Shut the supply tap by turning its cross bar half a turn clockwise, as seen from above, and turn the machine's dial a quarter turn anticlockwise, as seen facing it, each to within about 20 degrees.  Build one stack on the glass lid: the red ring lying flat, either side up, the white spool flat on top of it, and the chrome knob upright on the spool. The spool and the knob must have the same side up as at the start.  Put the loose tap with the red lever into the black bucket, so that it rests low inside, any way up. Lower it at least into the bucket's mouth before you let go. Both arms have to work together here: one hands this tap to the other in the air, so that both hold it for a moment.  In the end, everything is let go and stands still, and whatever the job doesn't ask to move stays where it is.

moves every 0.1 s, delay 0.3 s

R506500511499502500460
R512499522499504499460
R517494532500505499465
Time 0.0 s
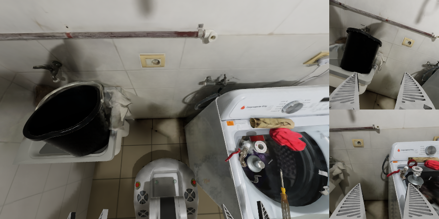C569 R571617212494538592600503505119e558574051 L442615208496537593594470516119e464572046

R518493535500506499488
R519492537500506499495
R511492524501503499500
R513494524501506499500
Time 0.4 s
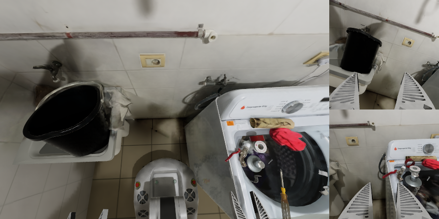C569 R576619220499541591600503500065e557586059 L442615208496537593594470516119e464572046

R518501527499510498500
R515499530500510499500
R511497523500507500500
R509499518500508500500e494512526
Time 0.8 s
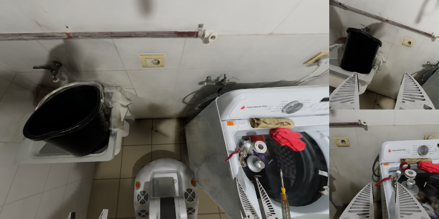C569 R581618230508542591600501491062e556600074 L442615208496537593594470516119e464572046

R508501516501509500500e492508521
R505503514501507500500
R505501512500506500500
R505500510500506500500
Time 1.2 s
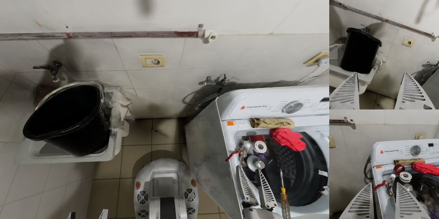C569 R586619239519542589598500479062e553606087 L442615208496537593594470516119e464572046

R503499507501504500500
R502500505501503500500
R503500505500504500500
R503500506500504500500e500503509
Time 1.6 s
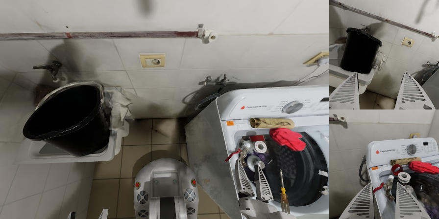C569 R588620243526542587596500471062e549608093 L442615208496537593594470516119e464572046

R503500506501504500500e502503508
R501500506501504500500
R499500505
R500498503
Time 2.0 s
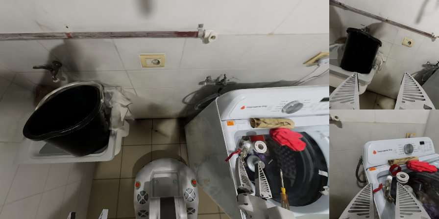C569 R589621244531542585594500465062e547608095 L442615208496537593594470516119e464572046

R501498501
R501498501
R501498500
R501498500
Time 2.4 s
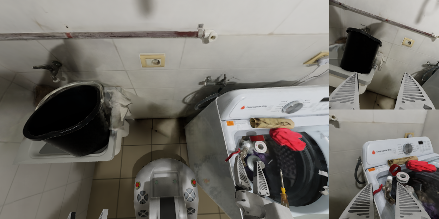C569 R589621245533542584593501463062e547609098 L442615208496537593594470516119e464572046

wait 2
R504507507496501502500
R507515514492502504500
R507517518492502504500
R505516519493502504500
R505513516496501503500
R504508514e509504518
R503507510e512505509
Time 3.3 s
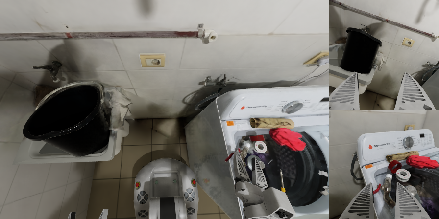C569 R592627250534551579592500460062e544610111 L442615208496537593594470516119e464572046

R507505507
R504503504499500500473
R501502501499500500473
R500502500500500500490
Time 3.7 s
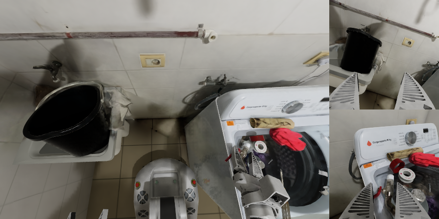C569 R593631255533554577592501460062e545611118 L442615208496537593594470516119e464572046

R500502500500500500493
R499502499500500500493
R499502498499500500493
R493498502499498500490
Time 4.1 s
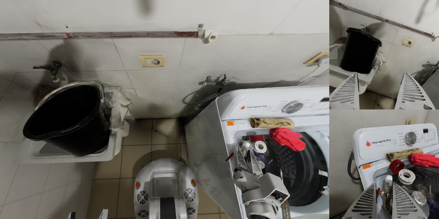C569 R594631256534554577591501459043e546612119 L442615208496537593594470516119e464572046

R488495506500496500490
R491494511500491501504e522507508
R498494514501487501500
R507494513501487498490
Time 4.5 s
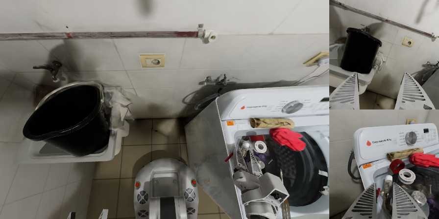C569 R593631256533554577592500460043e547612120 L442615208496537593594470516119e464572046

R504495514501487499490
R505496514500487499504
R505496513500487499500
R505497510500490499500
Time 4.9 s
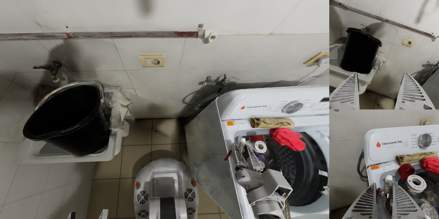C569 R591630261518554582597501477043e559615123 L442615208496537593594470516119e464572046

R505498508501493499500e533498500
R503500506501496500500e523498496
R507505501
R504504500500501499518
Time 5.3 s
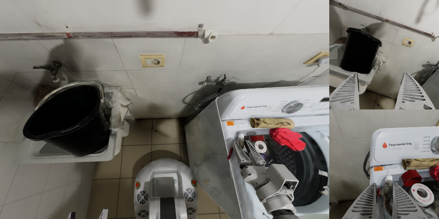C569 R591630265505555584600501494042e573615126 L442615208496537593594470516119e464572046

R502502500500501499518
R501501499500500500512
R502501499
hold
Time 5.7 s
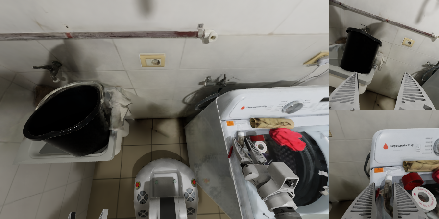C569 R592631266503554584600501495053e578615125 L442615208496537593594470516119e464572046

hold
hold
R500493491
R499486483
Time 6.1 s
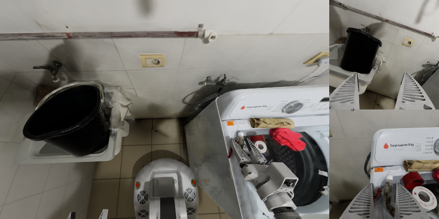C569 R592631266503554584600501496060e578615124 L442615208496537593594470516119e464572046

R492487481503504499467
R490491482505508498467e480501466
R487497485507510498486e479499459
R487501489508511498500
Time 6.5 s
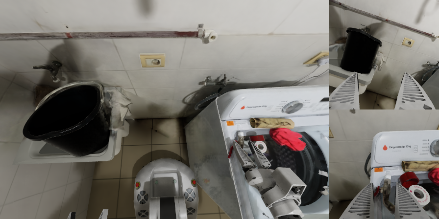C569 R592627262505553585600500494050e577615122 L442615208496537593594470516119e464572046

R488503490508512498500
R490503491507512498500
R490504491507512498500
R490503492508512498500
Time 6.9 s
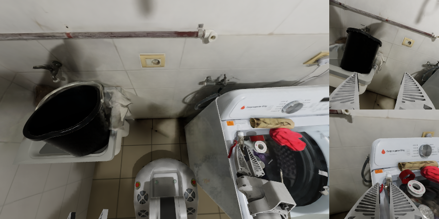C569 R588625258520543588598498479026e568614107 L442615208496537593594470516119e464572046

R490504492508512498500
R490503492507511498500
R493502495504507499500
R494502496504506499500e478495498
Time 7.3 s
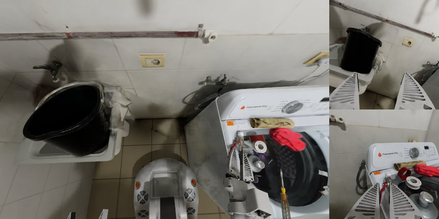C569 R584625255536532588593498463026e560612098 L442615208496537593594470516119e464572046

R494500497504506498500e474493498
R491503496503505500500
R493501496503505500500
R496500498502503500500
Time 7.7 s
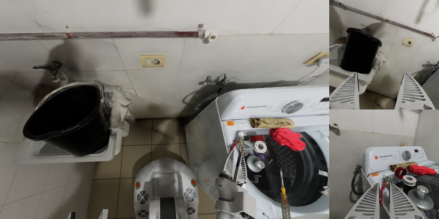C569 R582625252547524585588498452026e554610095 L442615208496537593594470516119e464572046

R497498501e494499502 Le500500500
R497496501503503499500e489497503
R496498500502502500500e497500504 Le500500500
R494499500502503500500
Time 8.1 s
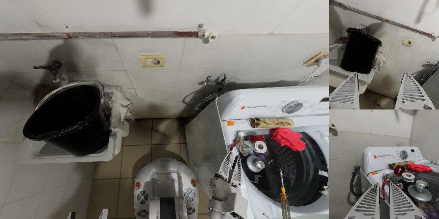C569 R580626251551521583585499448026e549609095 L442615208496537593594470516119e464572046

R497496501502502500500e500502505 Le500500500
R496496501503502500500
R497496501
R497497502
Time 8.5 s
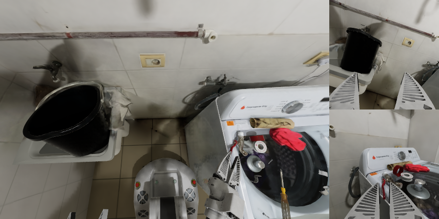C569 R579627250554519582583499445026e547608096 L442615208496537593594470516119e464572046

R498496502
R498496501
R498496501
R499497501
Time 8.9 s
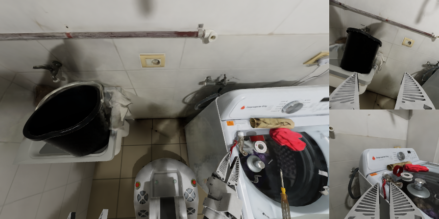C569 R579627250556517581582500443026e547608096 L442615208496537593594470516119e464572046

R500498501
hold
hold
hold
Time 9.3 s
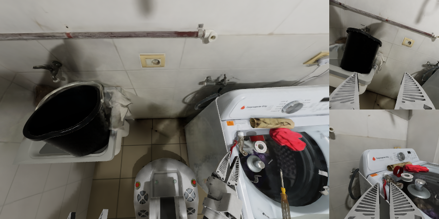C569 R578626250556517581582500443026e547609097 L442615208496537593594470516119e464572046

R506505507502498498500
R512511515504497496500
R515515517504497496500e503504510
R513514517504496497500e500503510
R510511514502498499500
R509507513
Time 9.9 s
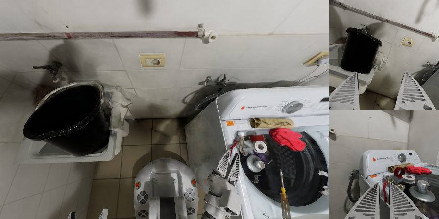C569 R581628254554512583584500445026e549610099 L442615208496537593594470516119e464572046

R507504511
R507504508
R505503505500500500474
R503502502500500500474
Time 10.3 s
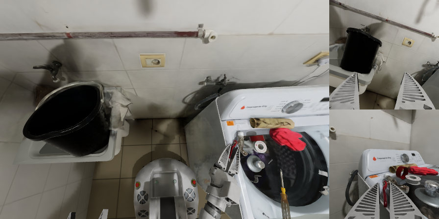C569 R584631260553508585585500447026e549611103 L442615208496537593594470516119e464572046

R502502501500500500490
R502502500500500500490
R503502500500500500490
R503489500
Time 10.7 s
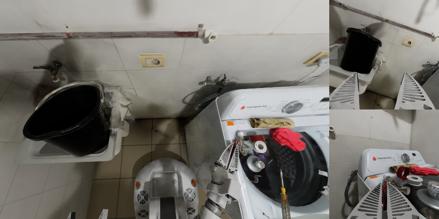C569 R585631261553508585585500447010e549611104 L442615208496537593594470516119e464572046

R502476500499499500490
R495468501500491500490
R489467503500484500490e517499477
R493475500499486500490e517499481
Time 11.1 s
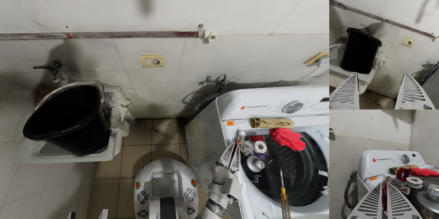C569 R586628262552508585585500447010e550611104 L442615208496537593594470516119e464572046

R493483499499489500490
R497493499499494499490
hold
R500503498
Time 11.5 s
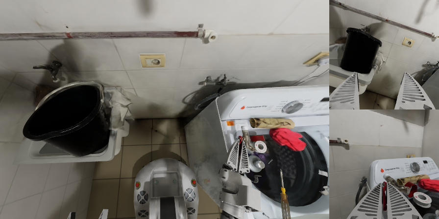C569 R582615263536508593593501464010e555611098 L442615208496537593594470516119e464572046

R500503498
R500502499
hold
hold
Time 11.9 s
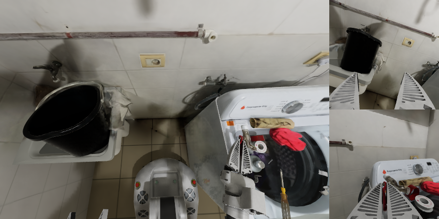C569 R582614263533508594594500467010e557611097 L442615208496537593594470516119e464572046

hold
R498500500499499496490 L503499504501502502460
R496499502497497492490 L507497509502504504460
R491496503496494486490 L509496512504505505460e467508503
R488494504496493483490 L511495514504506505482e461508504
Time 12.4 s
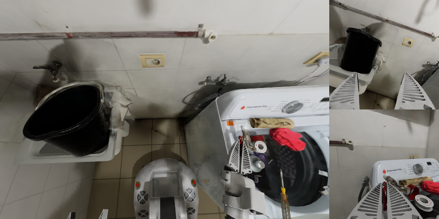C569 R582614263533508594594499467010e558611097 L442615208496537593594471515108e463572046

R488494505496493482490 L514495516504508507493
R488492506495492482490 L515493518505508507500
R488491506495492482490 L514493519506508508500
R488491506496493482490 L514493519506508508500e475516515
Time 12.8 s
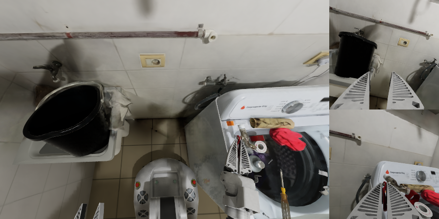C569 R579614264528508596594479474010e565612097 L445614213500533595597477508056e453576047

R489492506496493482490 L515493519505508508500e475516517
R489491506496493482490 L514493519505508508500
R489491506496493482490 L514493519505508508500
R490491506496492482490 L514493519506508508500
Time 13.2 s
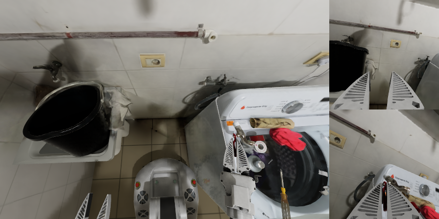C569 R575613265520509598588454487010e576612099 L450611220508526596599488495056e444582052

R490490506496492482490 L514493519506508508500
R490490506496493482490 L514493519505508508500
R491490507497493481490 L514493519505508508500
R493489508497493481490 L513493519506508508500
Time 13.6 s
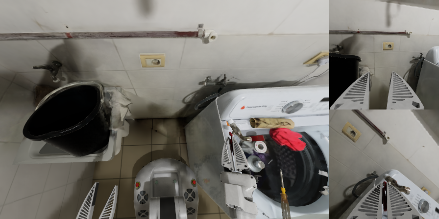C569 R571612267511512599574433500010e588611104 L456609228516521596599500484056e436588060

R494489510497493481490 L513493520506508508500
R496487512498493481490 L513493520505508509500
R498487514498494481490 L514492519506508509500
R499487515498494481490 L514493519506508508500
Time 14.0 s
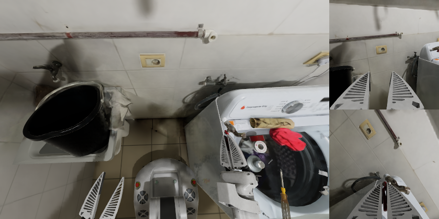C569 R567611269504517598554416512010e601607112 L462606235525517595596512473056e428593068

R501485517499494481490 L514493519505508508500
R502484518500494481490e520482526 L513492519505507508500
R503485519499494481490e517482524 L514492519506507508500
R500489518498493481490 L514493519506508508500
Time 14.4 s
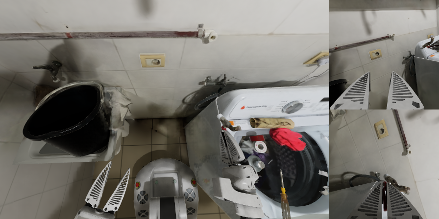C569 R564609273499522598529407521010e612601123 L467604243534514593590525464056e421596079

R500487518499493481490 L513493519506508508500
R501486518500494481490 L513492519506508508500
R501486519499494481490 L513492519505508508500
R501485519499494481490 L513492520505508509500
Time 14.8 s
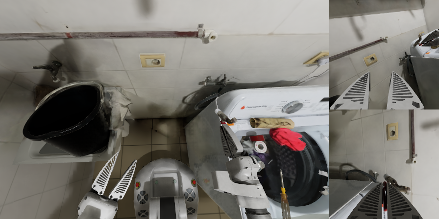C569 R564607278496526596501403526010e620593133 L473602250542511590582537457056e415598090

R501484519499494481490 L513492520506508509500
R500487518499493481490 L512492520506507508500
R500487519499493481490 L512492519506507508500
R501488518498494481490 L512491519506508508500
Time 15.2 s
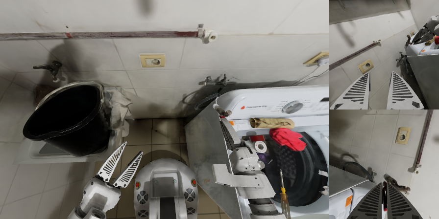C569 R563606284495531595473408528010e624586141 L478599258551511585572549451056e410598102

R502488520498494482490 L512491520506508509500
R503488522498494482490 L511491521506507509500
R505489525497495481490e493495523 L512491520506507508500
R505488528497496481490e489497527 L512491520506508508500
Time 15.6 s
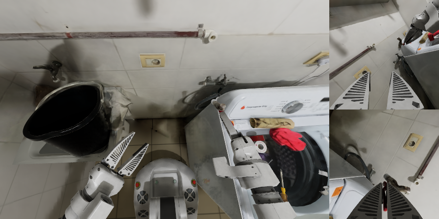C569 R562604290494536593447420528010e625580148 L484597265559511580560560447056e406597115

R505489530497496482490 L515492522506508508500
R505489532496496482490 L516492524506507508500
R507488533496497481490 L518491524506507508500
R506486533496497481490 L519491525507507508500
